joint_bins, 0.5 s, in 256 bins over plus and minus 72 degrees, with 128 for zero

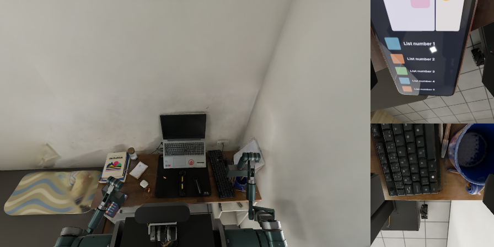R joints -71 73 101 -113 18 134 -3, 425 -417 155, 1 1 -100, 0 -100 -1, 80. L joints -90 -79 113 -120 -6 127 0, 323 439 46, -15 16 -98, -44 -89 -8, 80. Camera -105 -67 1266, 70 -1 -71, -3 -100 -2

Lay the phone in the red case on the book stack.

128 128 128 128 128 128 128 255 130 128 127 132 133 122 131 255
